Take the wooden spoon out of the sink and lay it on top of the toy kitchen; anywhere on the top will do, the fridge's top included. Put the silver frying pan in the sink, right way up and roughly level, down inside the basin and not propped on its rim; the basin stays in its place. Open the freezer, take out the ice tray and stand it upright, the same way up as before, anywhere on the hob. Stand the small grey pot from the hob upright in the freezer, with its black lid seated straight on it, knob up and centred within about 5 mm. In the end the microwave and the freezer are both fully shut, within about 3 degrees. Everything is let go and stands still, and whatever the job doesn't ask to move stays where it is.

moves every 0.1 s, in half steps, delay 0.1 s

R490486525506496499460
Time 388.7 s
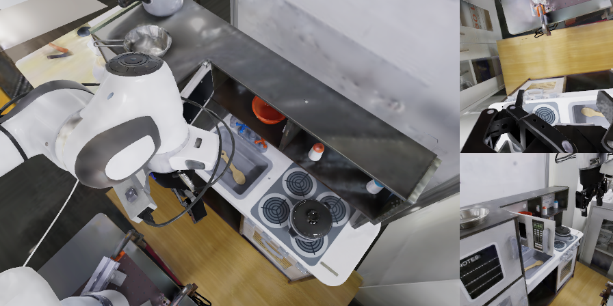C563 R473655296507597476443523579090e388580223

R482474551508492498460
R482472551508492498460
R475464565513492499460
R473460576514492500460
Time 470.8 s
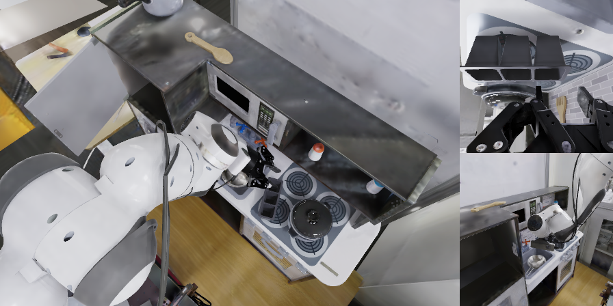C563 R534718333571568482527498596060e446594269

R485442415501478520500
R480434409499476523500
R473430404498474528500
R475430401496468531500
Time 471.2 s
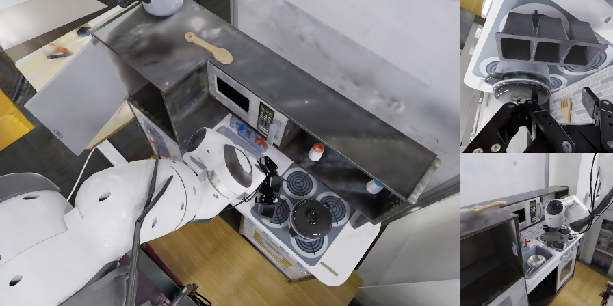C563 R534713323563577493512500599060e441588259

R482432396495464528500
R486446396495460525500
R486462406494460523500
R485474429494470515500
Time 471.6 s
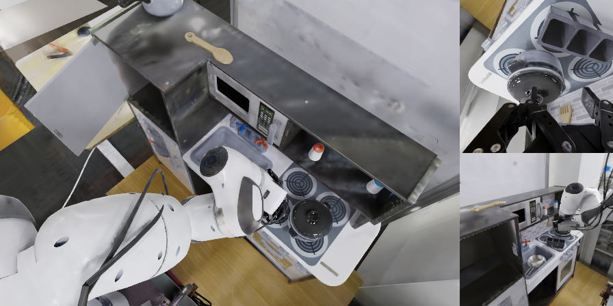C563 R535707312552586502493501600060e435583251

R490486437495468514500
R490492447497468512500
R491494453496472509500
R490492462497482505500
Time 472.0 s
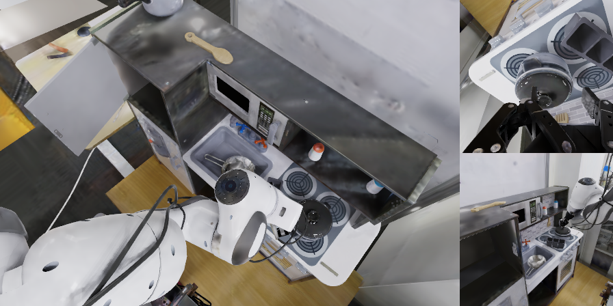C563 R536707303543590511473501596060e433582248

R491496463497480505500
R492500466498476506500
R496502463497474508500
R496502466498480506500
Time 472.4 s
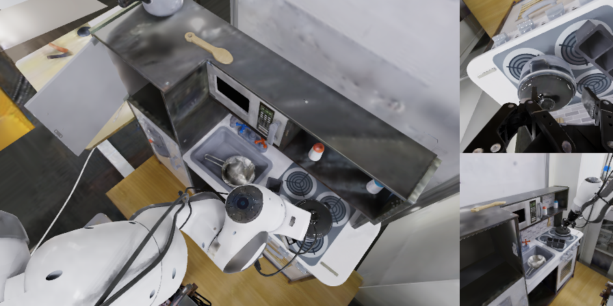C563 R538707300538591515461501592060e434582246

R496506471499484504500
R493510478499486504500
R494512481498484506500
R495512482498484506500
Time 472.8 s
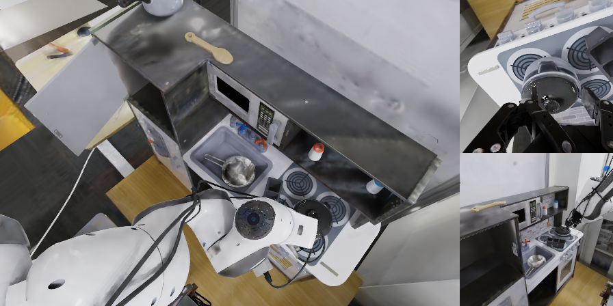C563 R539708296536592518453501588060e435582245

R498512482500484507500
R498508484501488506500
R497504491501492506500
R496500495
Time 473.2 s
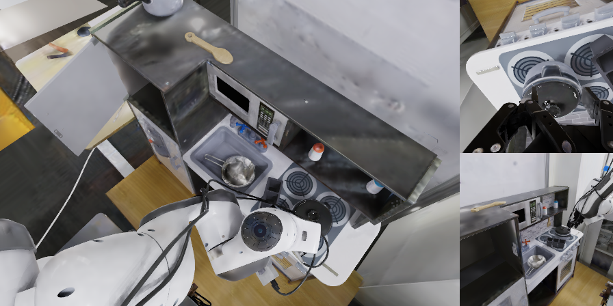C563 R539710294534592520447501585060e436583244

R494498498
R493498500
R493498500
R494498498
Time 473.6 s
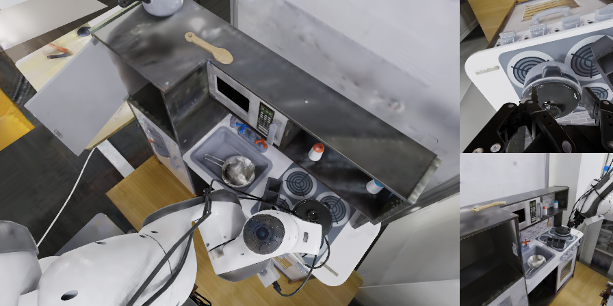C563 R539710294533592521446500584060e436583244

R495496497
R498496496
R498496496
R498496496
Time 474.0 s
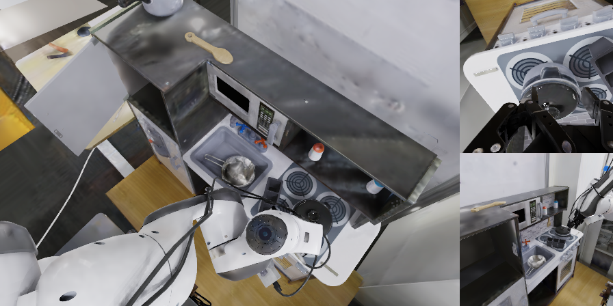C563 R539710294531593521446499584060e436583244

R497496498
R497496498
R497496498
R497496498
R497498498
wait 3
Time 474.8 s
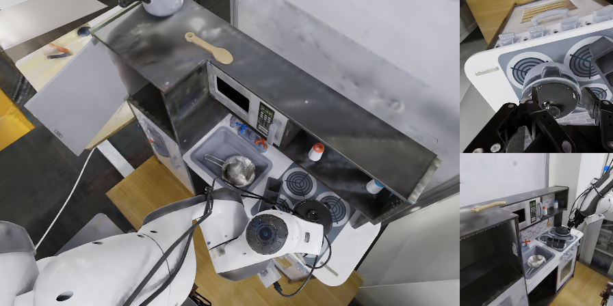C563 R539710294531593521446499584060e436583244

hold
R502522501
R507538505498498499500
R513548506
R517556511501496498500
R519556515
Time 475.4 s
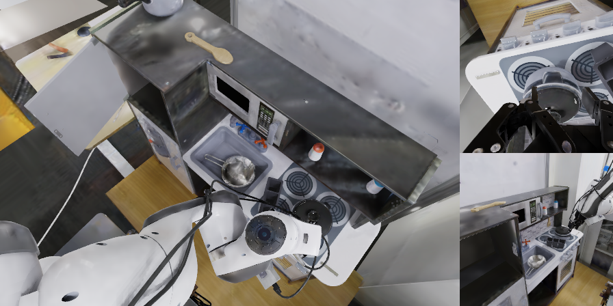C563 R538713293531593519445501584060e438583244

R520552516
R522544517
R524538519
R524534519
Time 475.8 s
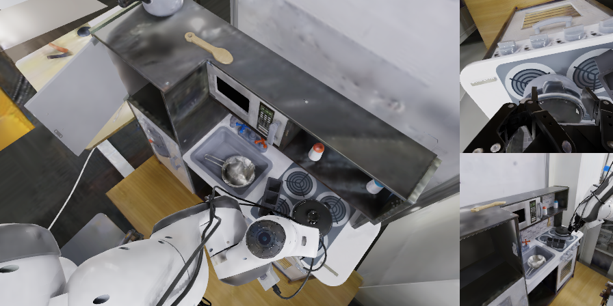C563 R538718293530593520444500583060e442585243

R524532519
R524532519
R522528517
R520524516
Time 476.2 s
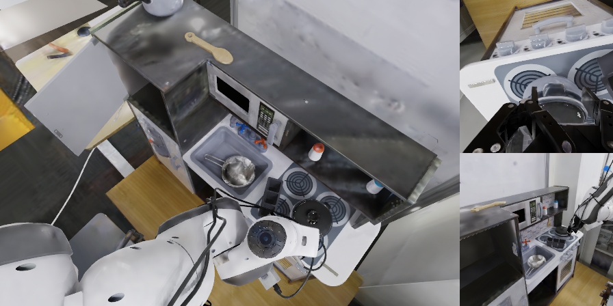C563 R539720293530593520444500583060e444586244

R519520515
R517518514
R514516512
R510514510
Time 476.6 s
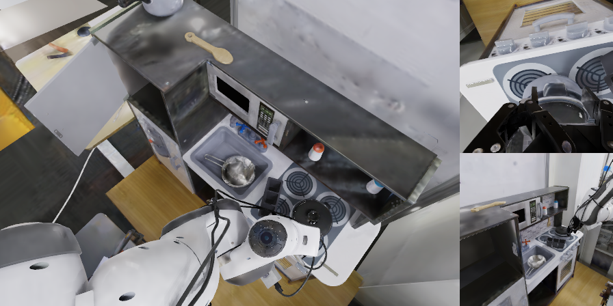C563 R541722295531593521445500583060e447588244

R505508506
hold
R500496500
R497494498
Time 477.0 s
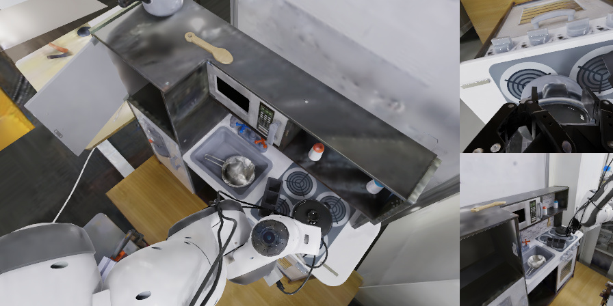C563 R542724296531593521444500583060e449589244

R497494498
R495494497
R495494497
R495494497
R495494497
R495494497
R495496497
R494498498
R492500497
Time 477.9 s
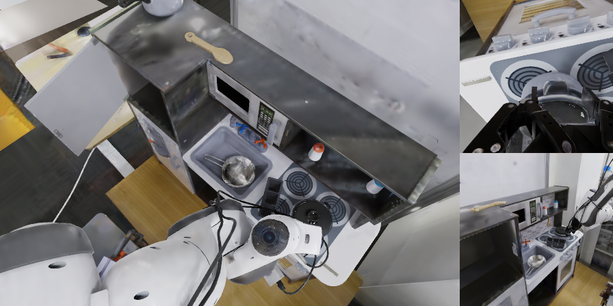C563 R542723296532592521444500583060e449589244

R494502498
R496502499
R498500499
hold
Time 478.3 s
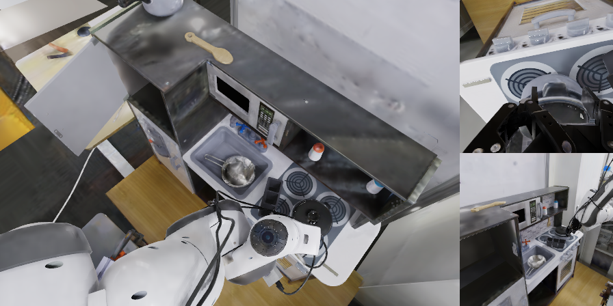C563 R541723295531593521445500583060e448589245

hold
R502516501
R505528503
R507536505
R510542507
R513544509
R517542511
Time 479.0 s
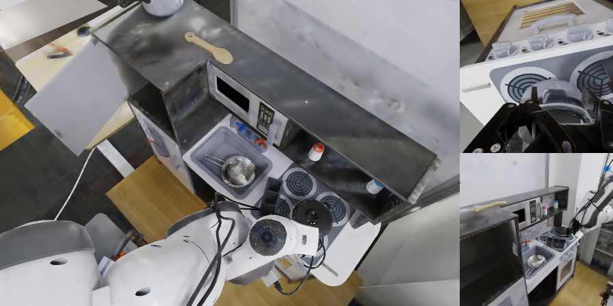C563 R540726295530593520445500583060e449590245

R519538511
R524536511
R525534512
R524532511
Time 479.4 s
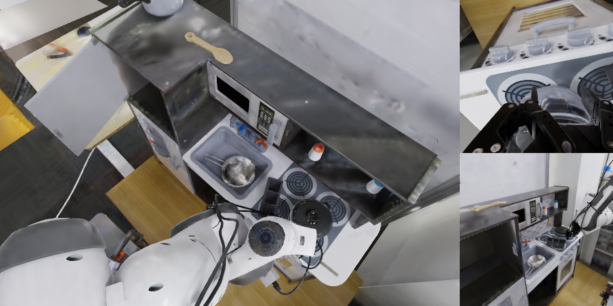C563 R540729295530593520445500583060e452591246

R524526511
R522522510
R520518509
R520516509
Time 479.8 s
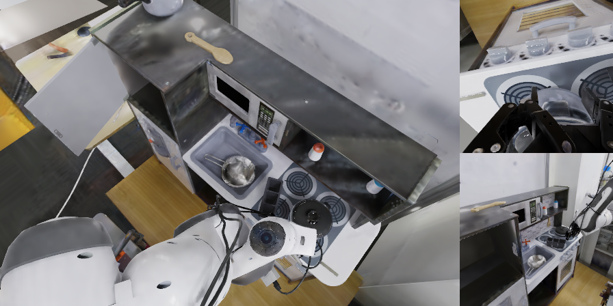C563 R541731295530593520445500583060e453592247

R519516508
R517516507
R513514506
R508508503
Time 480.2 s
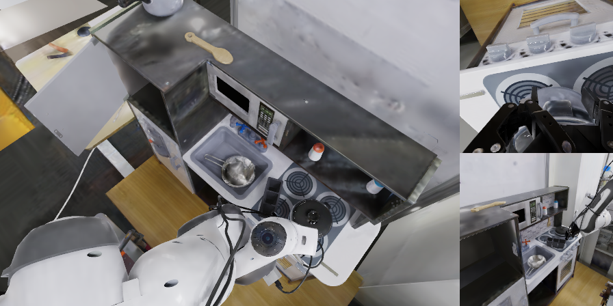C563 R543733296531593521445500583060e455594247

hold
R500496500
R497494498
R497494498
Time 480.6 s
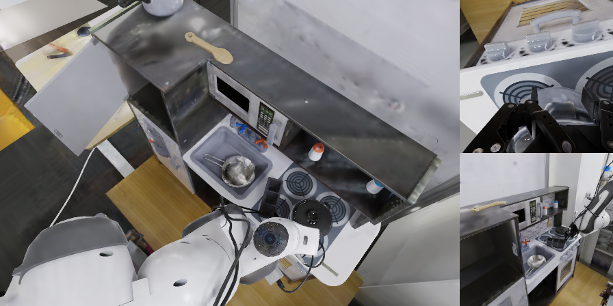C563 R544733297531593521445500583060e456595247

R495494497
R495494497
R495494497
R495494497
R495494497
R494496498
R494498498
R492500497
R494500498
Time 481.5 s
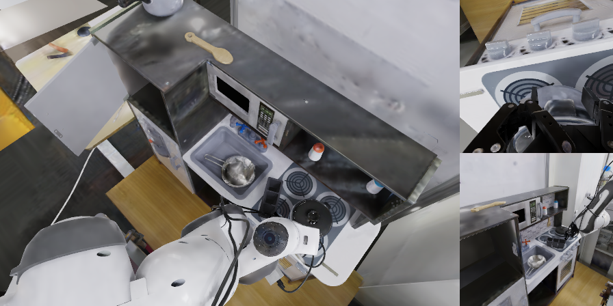C563 R543733297531593521445500583060e456594247

hold
hold
hold
hold
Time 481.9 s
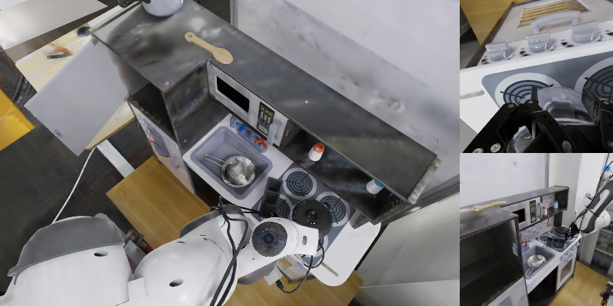C563 R543733296531593521444500583060e455594247

R500500500500498500460
R500500500500498500460
R500500500500498500460
R500500500500498500460
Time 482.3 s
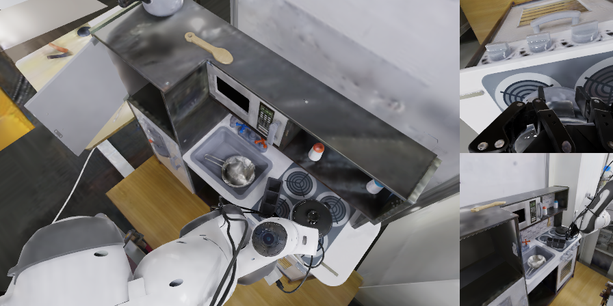C563 R543733296531593521444500583034e455594247

R500500500500498500466
R500500500500498500467
R500500500500498500467
hold
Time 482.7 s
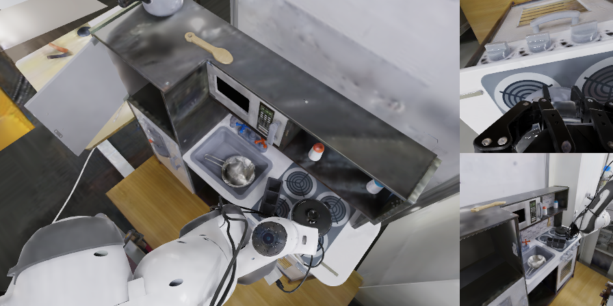C563 R543733297531593521444500583034e455594247

hold
hold
hold
R503474502
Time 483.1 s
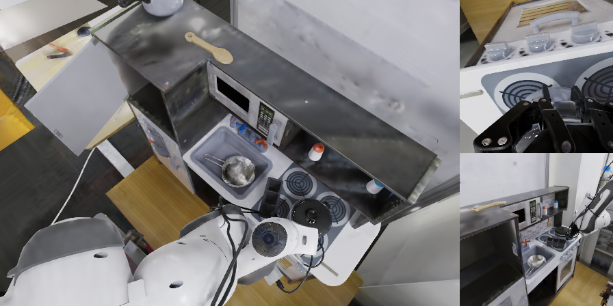C563 R543733296531593521444500583034e455594247

R503448507500502500490
R502418528500512500490
R503396548500520500490
R485392575500528500490
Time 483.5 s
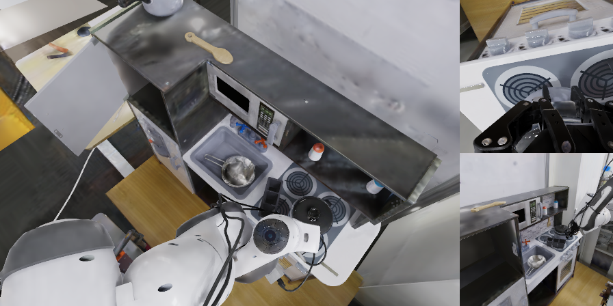C563 R543726298531593520445500584034e450591248

R468396597501532498490
R444422590501528498490
R430444571501520498490
R420464547501514498490
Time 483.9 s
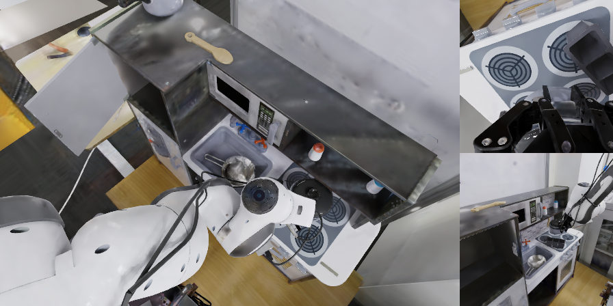C563 R536713312533593516456501590034e439585252

R438478523501512498490
R434480515501510498490
R427480518503508499490
R417478523503506499490
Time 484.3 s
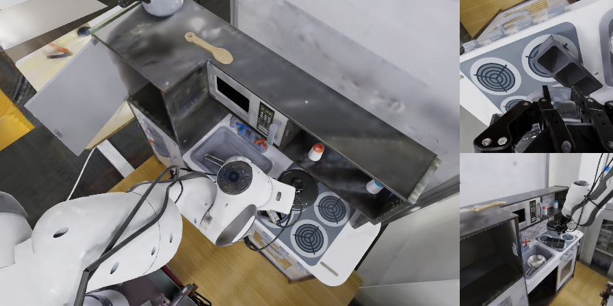C563 R527711315533593514458501591034e433583253

R428478521503506499490
R423476520502506497490
R420476521
R411478524
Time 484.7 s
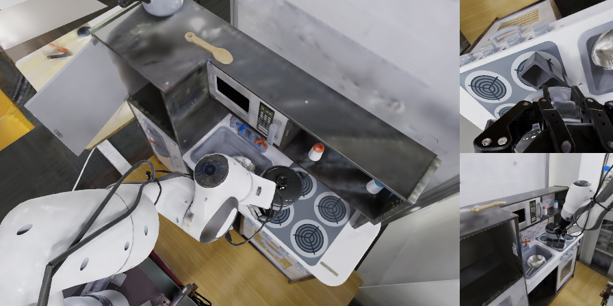C563 R515710318533593514459501591034e426580251

R425480521
R422480522503502499490
R418478521
R409478523
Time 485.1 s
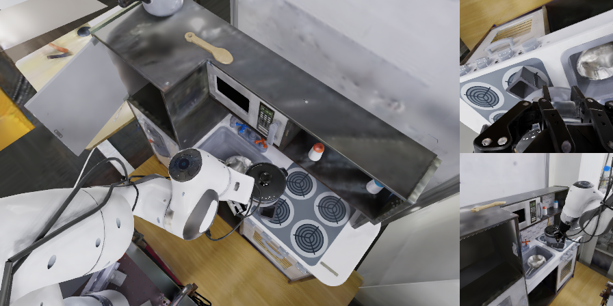C563 R502710320533593514458502591034e418578249

R425480521
R420478521505502496490
R419478520505502496490
R409478523
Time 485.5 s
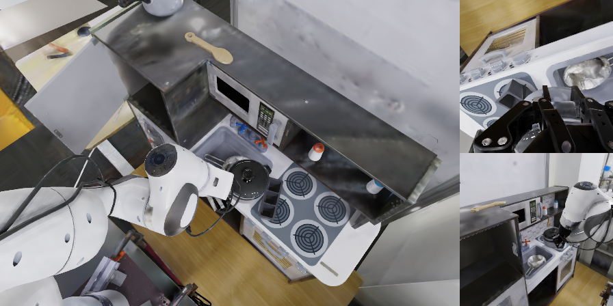C563 R490709323533593514457502590034e411577247

R425478521
R422476522506502499490
R419476523506502499490
R410478526506502499490
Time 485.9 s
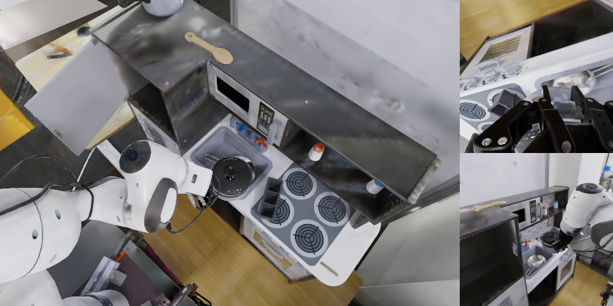C563 R478709324534593514456503590034e405577244

R423478525507504500490
R417476526507504500490
R415476525507504500490
R406476528507504500490
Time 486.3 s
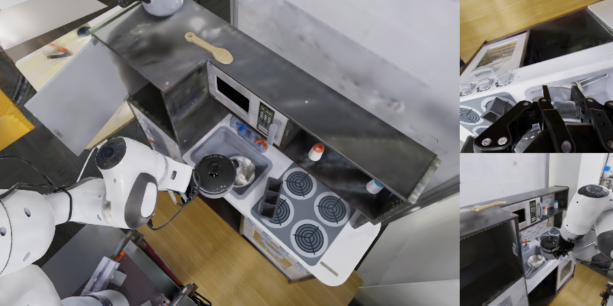C563 R468709326534593513455503589034e399577242

R420476525509504501490
R417476526509504501490
R414476526509504501490
R405476530509502501490
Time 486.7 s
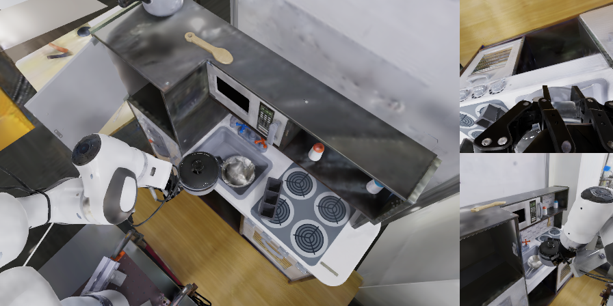C563 R455708328534593514454504589034e394578237

R418476529509502501490
R415476529509502501490
R412476530509504501490
R401478532508504503490
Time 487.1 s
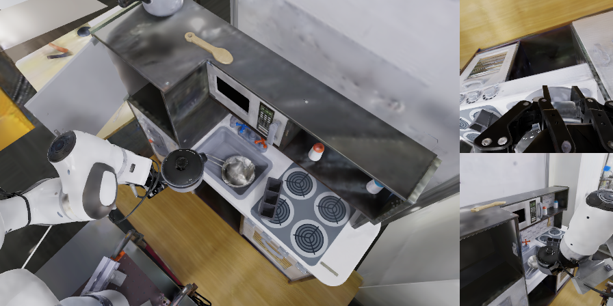C563 R443707330534593514453504588034e390578234

R415478529508502503490
R413476535508502503490
R410476540508500503490
R401476546509500504490
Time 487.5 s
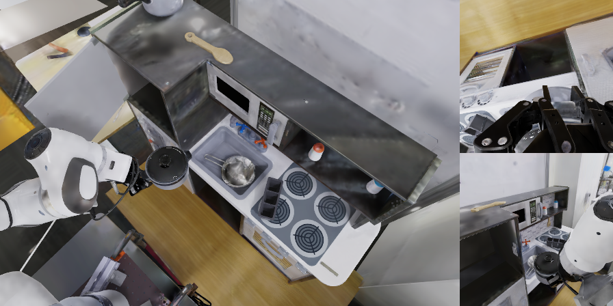C563 R433707332535593515452504588034e388579232

R414476545508502506490
R412478554508500506490e513496506
R411480563505498506490
R403484574505496506490
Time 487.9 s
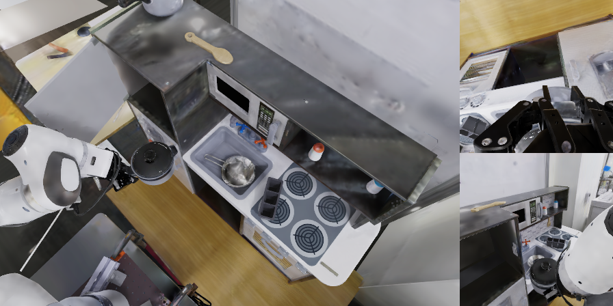C563 R421706336536592517450503587034e387579231

R416488566504496508490
R431496584503494509490
R447502599502490508490
R458504604502490508490
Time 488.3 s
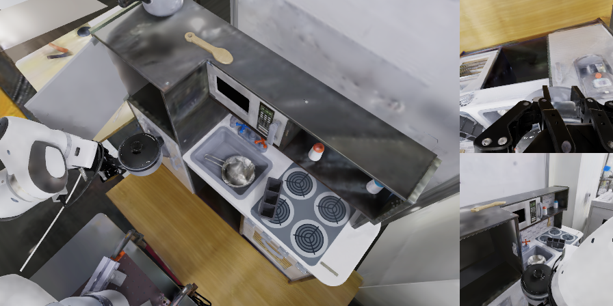C563 R413705343536591520446503584034e388579236

R482510611500490510490
R506512613502490511490
R522514617502490511490
R517512599504494512490
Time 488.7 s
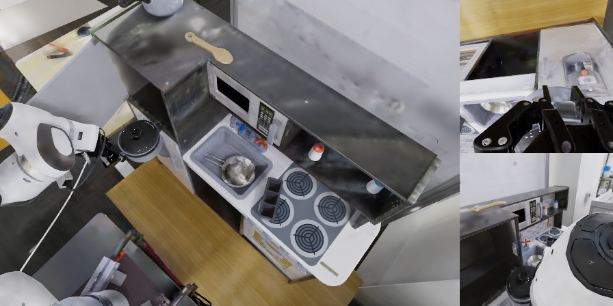C563 R414706353535591521440505580034e394578245

R520512598505494513490
R525512599505492513490
R536510604505490511490
R529508592505492511490
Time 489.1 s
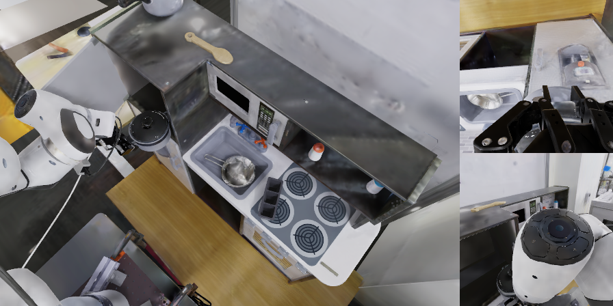C563 R421708364533592522436505577034e405579257

R532512595505490511490
R538514596503488509490
R544516603504486508490
R536514590504490508490
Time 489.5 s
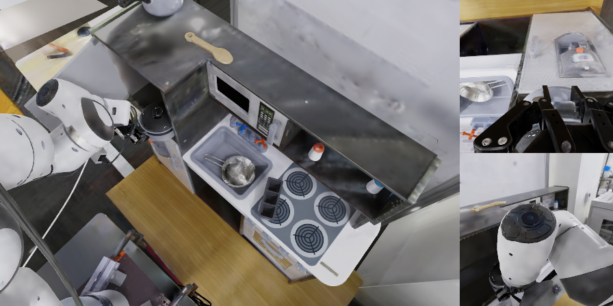C563 R428709374531592523433504574034e413581264

R532520587504492508490
R527522584504492508490
R524520579503494507490
R516518569503494507490
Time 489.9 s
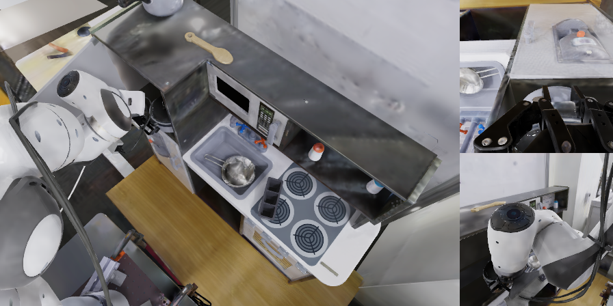C563 R435711382529592525430503571034e420584270

R513518562503496507490
R509518554
R507516551
R505514547
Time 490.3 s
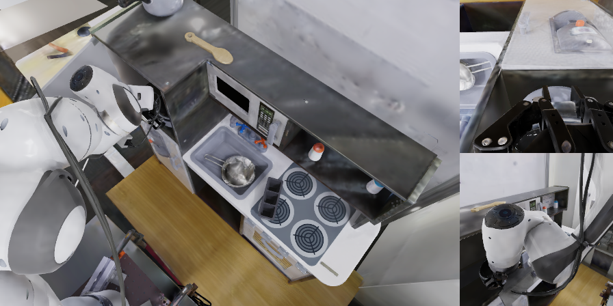C563 R437712386528593525429502570034e424587274

R503514546
R502514543
R502516543
R501516542
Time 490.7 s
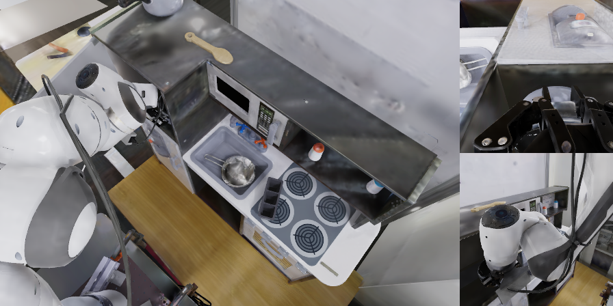C563 R439714389527593526429501570033e427589276

R497514537
R493510532
R491508528
R491506528
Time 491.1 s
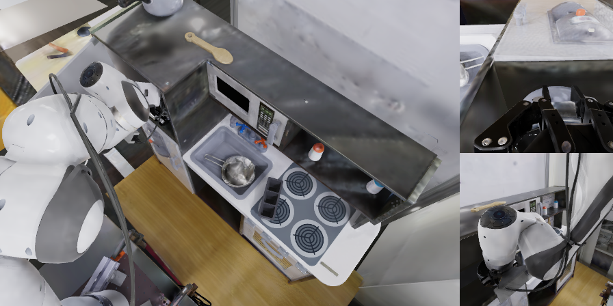C563 R440714391527593526429501570033e428590278

R492506526
R491508523
R494508515
R497506508
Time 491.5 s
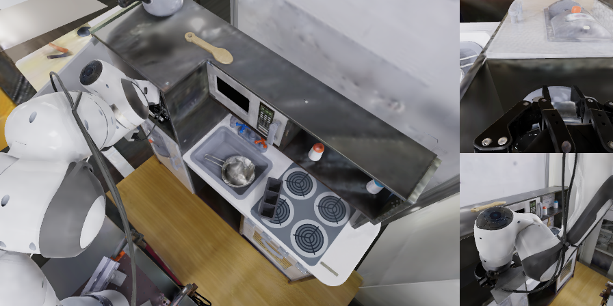C563 R439715394526593526428500570033e428591279

hold
hold
R501500496
R501500496
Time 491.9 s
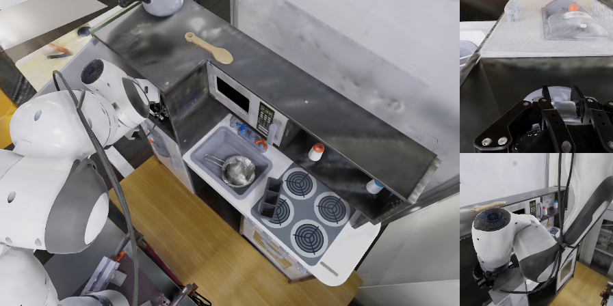C563 R439715395526593527429500570033e428592280

R501500496
R501500496
R501500496
R501500496
R501500496
R501500496
R499500494500500500523
R499500494500500500523
R481492475500500500523
R463484458500500500517
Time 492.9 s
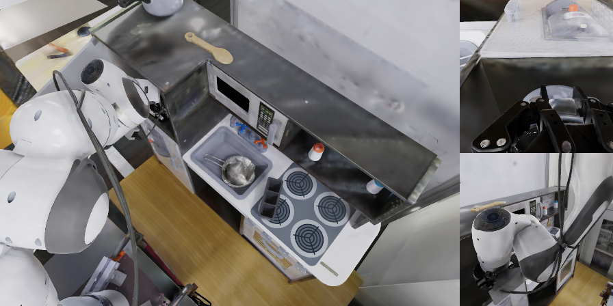C563 R439716394526593526429500570051e428591280

R449472436505502496505
R442460422510506492500
R454460432512506493500
R466436436512502493500
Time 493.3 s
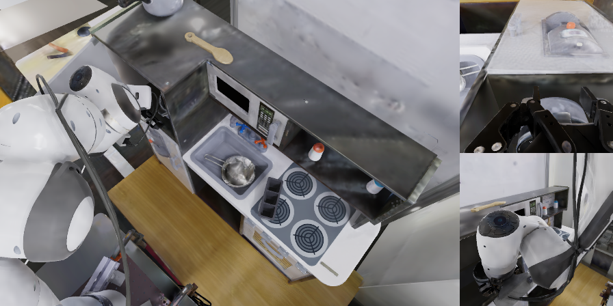C563 R432714386528592527429500571056e423587275

R474414446511498498500
R478390461504492505460
R486402471501490506460
R492388483496484509460
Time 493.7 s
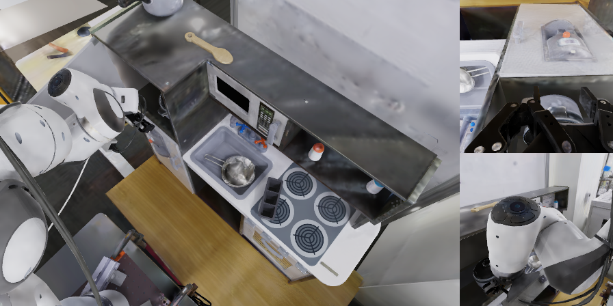C563 R428702381525592529427498569041e413581265

R496418485495488507460
R493402493489480512475
R490382500485476519485
R483356510480470523495
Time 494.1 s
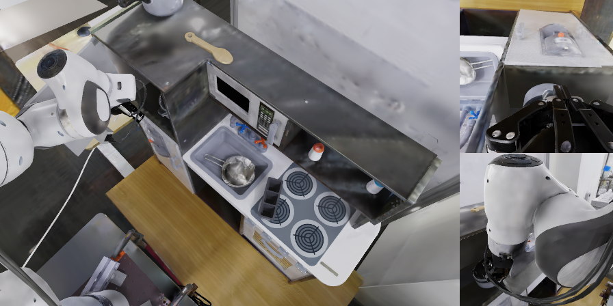C563 R427689379517595526422497562000e406579256

R479336520479468524500
R465336530479468524500
R452342538478468526500
R431360548478470526500
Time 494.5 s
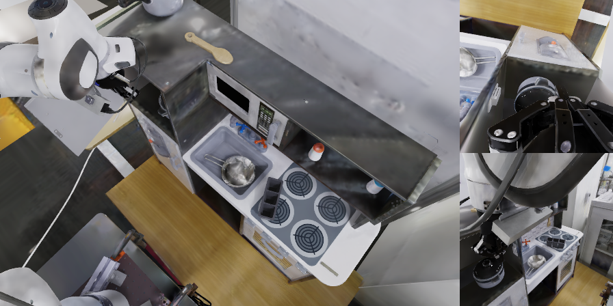C563 R425665379506599514414498551000e404578254

R413374560480472525500
R403410567484478523500
R403438572489482519500
R409456569491486513500
